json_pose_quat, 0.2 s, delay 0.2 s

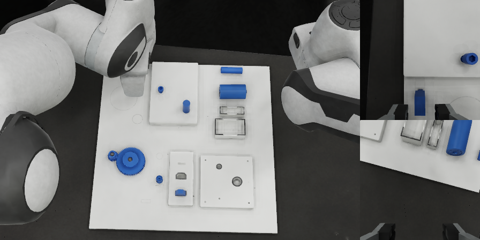R 600 -256 97, -1 0 -100, 96 28 0, 49. L 677 107 49, 1 2 -100, -100 -4 -1, 27. Camera 147 -15 1021, 38 2 -92, 5 -100 0
{"right": {"position": [0.600, -0.256, 0.097], "rotation": [0.003, -0.599, -0.801, 0.000], "gripper": 0.049}, "left": {"position": [0.677, 0.107, 0.049], "rotation": [0.011, -0.721, 0.693, 0.003], "gripper": 0.027}}

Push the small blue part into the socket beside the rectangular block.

{"right": {"rotation": [0.004, -0.599, -0.801, 0.000], "gripper": 0.050}, "left": {"position": [0.681, 0.104, 0.048], "rotation": [0.000, -0.718, 0.696, 0.003], "gripper": 0.029}}
